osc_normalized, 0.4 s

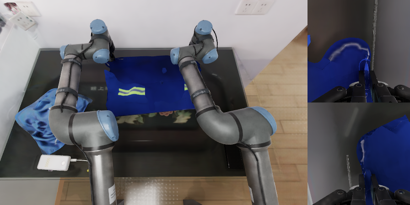R 932 -241 61, 18 2 -98, -98 9 -18, 10. L 943 262 68, 21 2 -98, 98 5 21, 9. Camera 229 -2 920, 42 0 -91, -1 -100 0

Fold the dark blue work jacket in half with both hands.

[0.006, 0.001, -0.014, 0.000, 0.000, 0.000, 1.00, 0.007, 0.014, -0.016, 0.000, 0.000, 0.000, 1.00]
